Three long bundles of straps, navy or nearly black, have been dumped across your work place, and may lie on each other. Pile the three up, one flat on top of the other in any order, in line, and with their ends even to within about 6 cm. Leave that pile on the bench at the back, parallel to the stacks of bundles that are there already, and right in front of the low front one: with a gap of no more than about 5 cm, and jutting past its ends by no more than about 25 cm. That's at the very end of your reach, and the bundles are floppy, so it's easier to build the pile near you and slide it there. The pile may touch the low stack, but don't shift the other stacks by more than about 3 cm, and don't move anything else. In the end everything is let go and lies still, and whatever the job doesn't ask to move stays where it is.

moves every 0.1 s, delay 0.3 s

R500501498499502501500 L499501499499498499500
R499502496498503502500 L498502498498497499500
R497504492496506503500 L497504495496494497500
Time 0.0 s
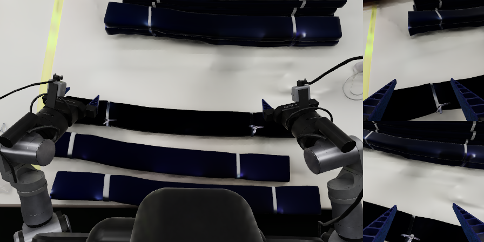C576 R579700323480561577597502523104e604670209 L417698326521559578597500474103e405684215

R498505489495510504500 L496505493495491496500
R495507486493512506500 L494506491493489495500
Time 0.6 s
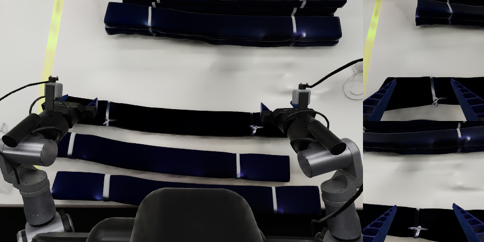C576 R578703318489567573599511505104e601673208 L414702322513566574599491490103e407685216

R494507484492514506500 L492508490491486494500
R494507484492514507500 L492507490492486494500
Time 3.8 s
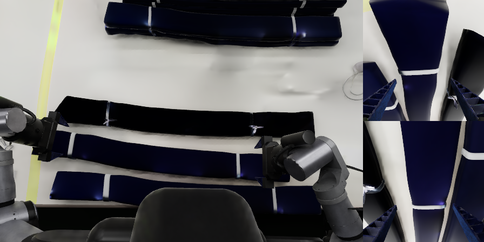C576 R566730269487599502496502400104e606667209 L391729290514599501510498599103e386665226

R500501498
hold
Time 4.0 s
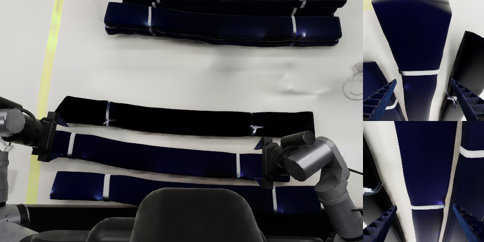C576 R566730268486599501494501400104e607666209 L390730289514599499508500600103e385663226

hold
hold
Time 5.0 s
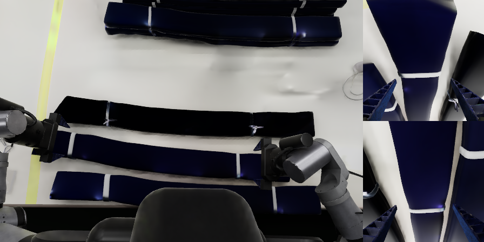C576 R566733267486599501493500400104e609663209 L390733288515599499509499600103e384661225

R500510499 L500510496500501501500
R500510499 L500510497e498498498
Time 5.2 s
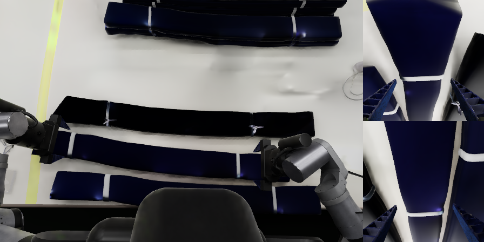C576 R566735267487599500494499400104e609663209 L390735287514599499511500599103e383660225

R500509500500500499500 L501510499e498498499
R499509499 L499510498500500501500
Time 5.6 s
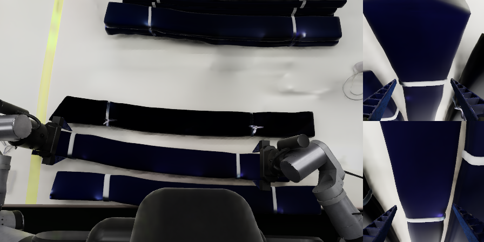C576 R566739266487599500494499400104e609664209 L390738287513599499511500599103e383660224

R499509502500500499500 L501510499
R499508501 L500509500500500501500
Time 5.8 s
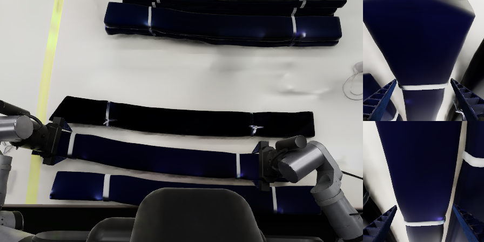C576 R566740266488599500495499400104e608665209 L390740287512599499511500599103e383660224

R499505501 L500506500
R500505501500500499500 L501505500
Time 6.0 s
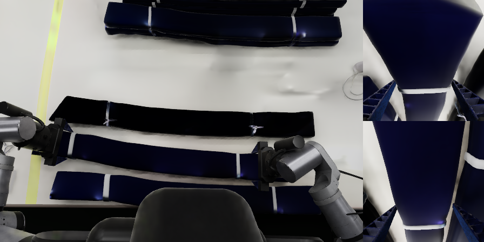C576 R566742266488599500495499400104e608665209 L390742286512599499511500599103e384661224

R500506501 L500506500500500501500
R499506501 L500507499
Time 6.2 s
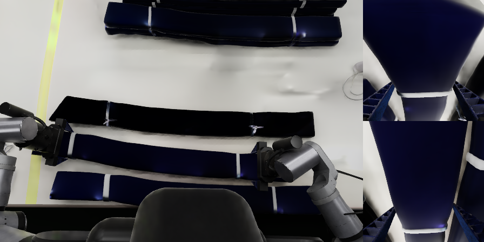C576 R566744266489599499495499400104e607666209 L390744286511599499511500599103e384662224

R499505502501500499500 L500506500500500501500
R499505502 L500506500
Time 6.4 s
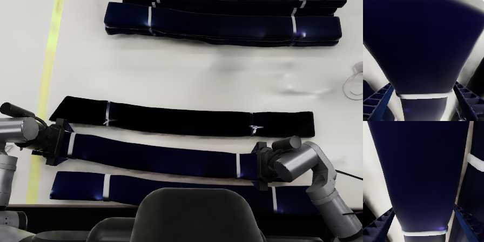C576 R566745266490599499495499400104e607666209 L390744286510599499511500599103e384662224

R498503501500500500460 L501504500500500501460
R499501501500500500460 L501502500500500501460
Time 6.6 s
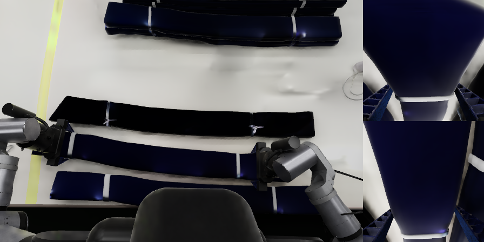C576 R566746266490600499495499400104e606667209 L390746286510600499511500599103e385663224

R499500501500500500460 L501500500500500500460
R499500501500500500460 L501501500500500500460
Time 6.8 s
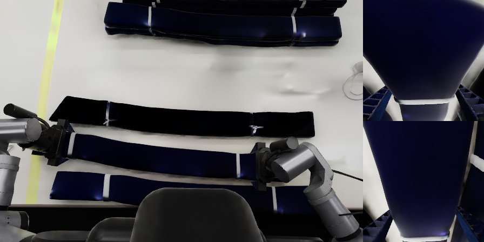C576 R566747266491600500495499400100e606667209 L390747286509600499511500599099e385663224

R499500501500500500460 L501501500500500500460
hold
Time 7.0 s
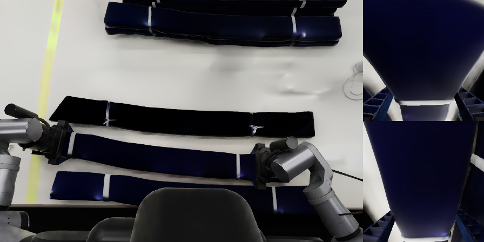C576 R566747266491600500495499400096e606667209 L390747286509600499511500599095e385663224

hold
hold
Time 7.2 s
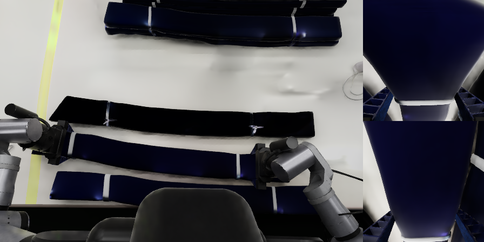C576 R566747266491600499495499400096e606667209 L390747286509600499511500599095e385663224

hold
R500496501 L500496500
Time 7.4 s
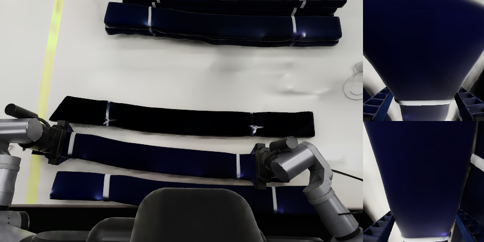C576 R566747266491600499495499400096e606668209 L390747286509600499511500599095e385663224

R500492502 L500492500
R502480504 L501480501
R503471507 L501472501
R506462514501498499490 L502462504501499500490
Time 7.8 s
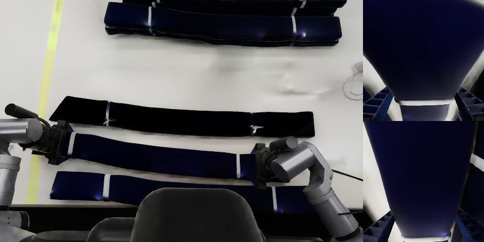C576 R566746266491600499495499400096e606667209 L390746286509600499511500599095e385663224

R509456518501497498490 L502456504
R516458526502497497490 L504458512501499503490
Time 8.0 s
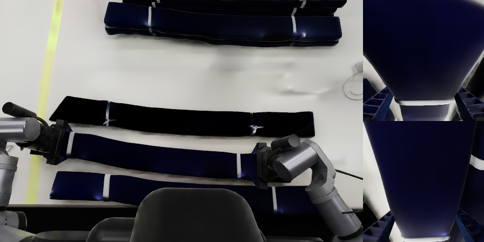C576 R566742266490600499494498400096e607666211 L390742286509600498511501599095e384661224

R520463531502497497490e514471530 L507462517501498504490
R522475533501498497490e512471530 L512474524501500503490e497482521
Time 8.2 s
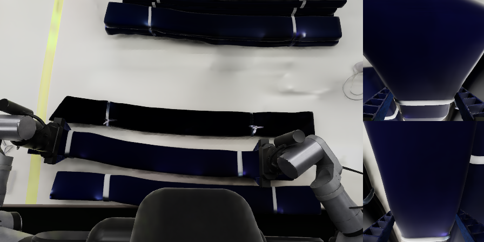C576 R566734269490599498496498400096e609664214 L392734286510599498510501600095e382659224

R525486533501499496490 L513484527e500484526
R520492527 L510491524501500503490
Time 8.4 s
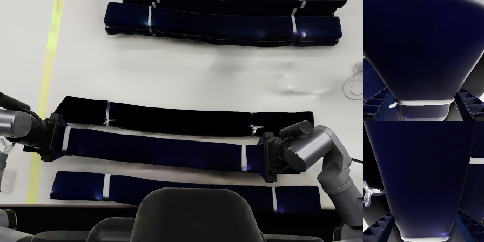C576 R569726274491600499499499400096e611660219 L394727289509600498508501600095e381656226

R522495527500500497490 L512495526501500503490
R524498529499500497490e500485523 L514498529500501503490
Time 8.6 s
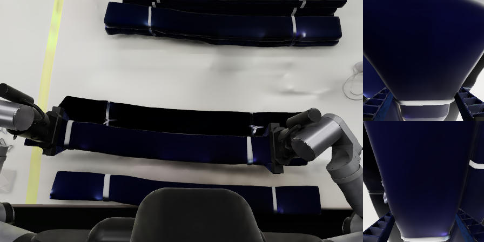C576 R573722280492600500500500400096e613655224 L397722294508600499509500600095e381653230

R525500531499500497490e499484524 L515498532500501503490e513494533
R518499520500500497490 L507498520e505489519
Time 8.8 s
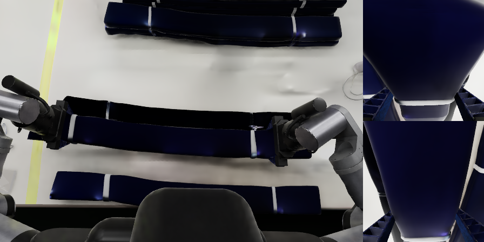C576 R576721286493600500501500400096e613653229 L400721298506600499509500600095e382652236

R516501519 L505500519
R520504525500500497490 L509504525500500503490
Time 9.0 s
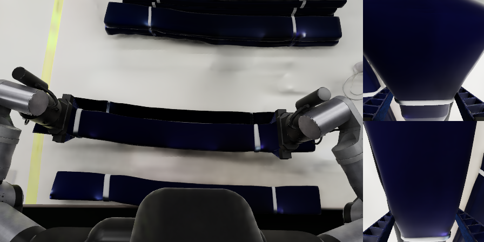C576 R580721292494600499502499400096e612651233 L405721304505600499510500599095e385653242

R522504527500501496490 L513503527501500503490
R517510520e494497515 L508509521
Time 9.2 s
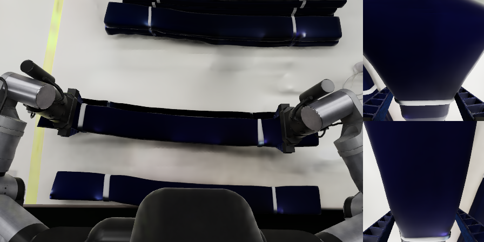C576 R583721296495600499502499400096e612650237 L407721308504600499511500599095e387651247

R514515515e495498511 L504514516500500503490e512499515
R513515511 L503515512e510498512
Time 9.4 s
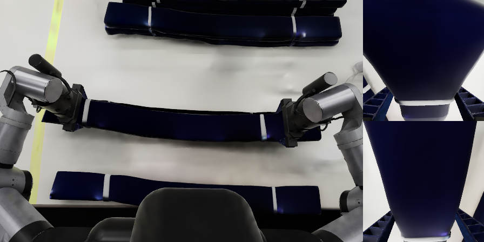C576 R586722301497600499502499400096e610650240 L411722313503600499511500599095e391652251

R508508507 L501507508
R504508503 L499508503
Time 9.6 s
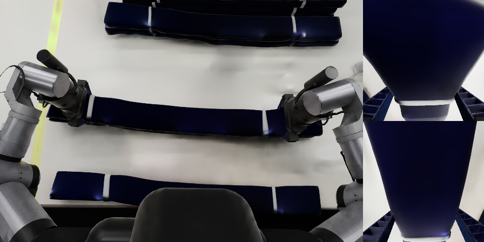C576 R589726305498600499502499400096e608650244 L413726318501600500511500599095e395653256

R502509502501499499490 L498509502
R502510501 L498510501
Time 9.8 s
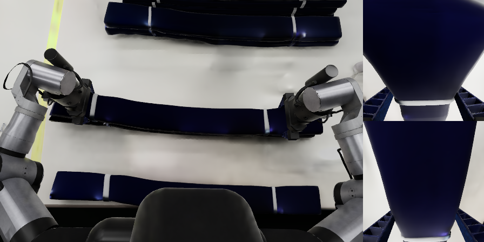C576 R591728307499600499502499400096e607650245 L414728319501600500511500599095e396653257

R501509500 L499509500
R501507500 L499507500
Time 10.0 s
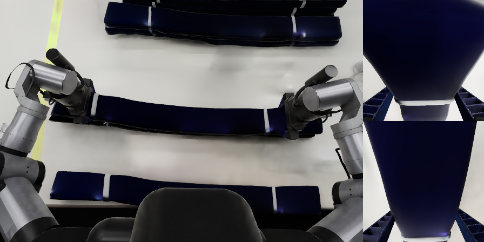C576 R591729307499600499502499400096e607651245 L414729320500600500511500599095e397653258

R501506500 L500506500
R501504500 L500504501
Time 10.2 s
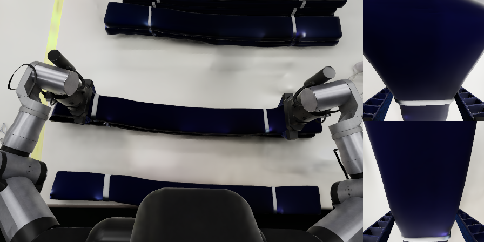C576 R591731308500600500502500400096e606652245 L414731320500600500511500599095e397654258

R500504500 L500504500
R500505500 L500505500
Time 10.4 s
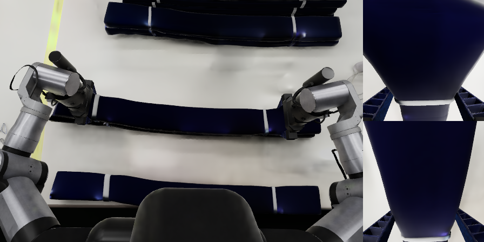C576 R591733308500600500502500400096e606652245 L414732320500600500511500599095e398654258

R500505499 L500504500
R500503499 L500502500
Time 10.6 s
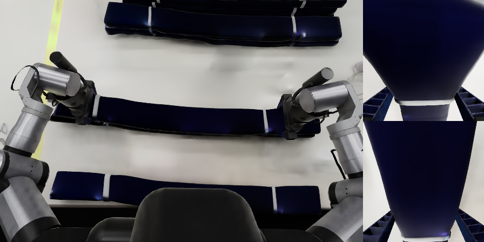C576 R592733308500600500502500400096e606653246 L414733320500600500511500599095e398655258

hold
hold
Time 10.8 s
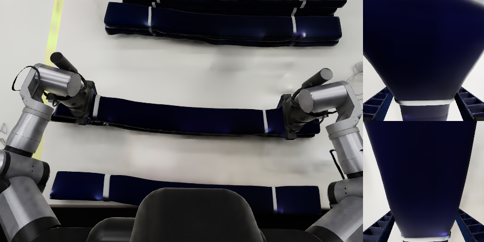C576 R592734308500600500502500400096e606653246 L414734321500600500511500599095e398655258

hold
R500500500500500500514 L500501500500500500514
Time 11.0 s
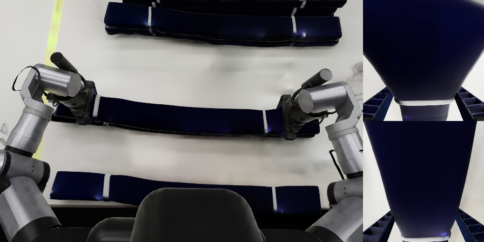C576 R592735308500600500502500400096e606653246 L414735321500600500511500599095e398655258

R500500500500500500509 L500501500500500500509
R500500500500500500508 L500500500500500500507
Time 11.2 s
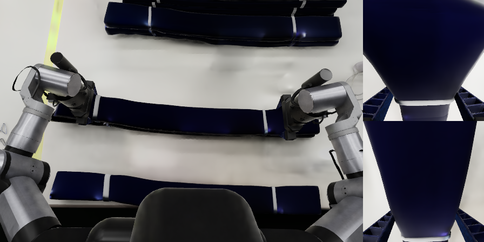C576 R592735308500600500502500400096e605653246 L414735321500600500511500599095e398655258

hold
hold
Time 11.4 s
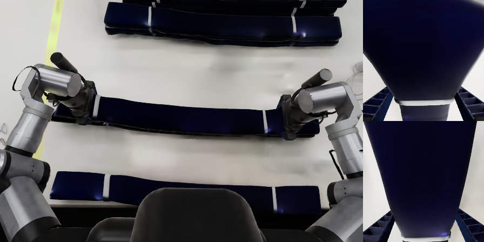C576 R592735308500600500502500400099e605653246 L414735321500600500511500599098e399655258

hold
hold
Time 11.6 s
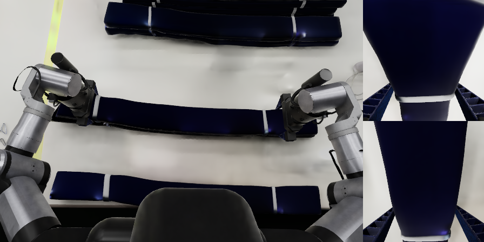C576 R592735308500600500502500400103e605653246 L414735321500600500511500599102e399655258

R500495500 L499496499
R500491500 L500492500
R501481500 L501482500
R501474500 L501474500
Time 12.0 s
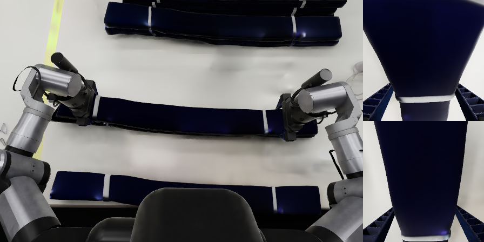C576 R591735308500600500502500400103e606653246 L414735320500600500511500599102e398655258

R500470495 L501471495
R500471488500500501500 L502472488501500499500
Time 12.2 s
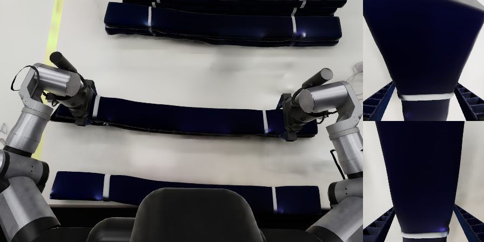C576 R591733307499600499502499400103e606652245 L413733320500600499511501599102e398654258

R501481475 L502482475500500498500
R502490467500500502500 L502490467500499498500
